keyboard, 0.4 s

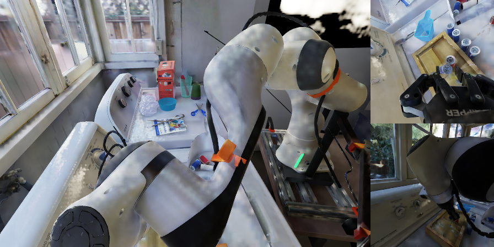R -102 476 305, 3 79 62, 89 26 -38, 42. Camera 558, 0 54 84, 100 0 0

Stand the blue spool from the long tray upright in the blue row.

-
